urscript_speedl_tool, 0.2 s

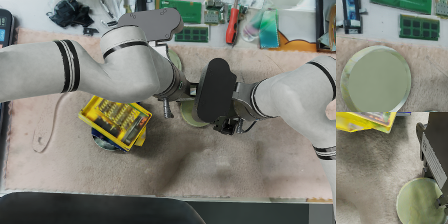R 229 847 118, -10 99 2, 23 0 97, 32. L 168 839 146, 41 91 2, 91 -41 1, 34. Camera 864, 15 98 14, 99 -15 0

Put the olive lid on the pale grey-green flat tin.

speedl(in_tool([0.037, 0.025, -0.050, 0.00, 0.00, 0.00]), a=5) # right
rq_move(117) # right
speedl(in_tool([0.034, 0.002, -0.060, 0.00, 0.00, -0.01]), a=5) # left
rq_move(119) # left
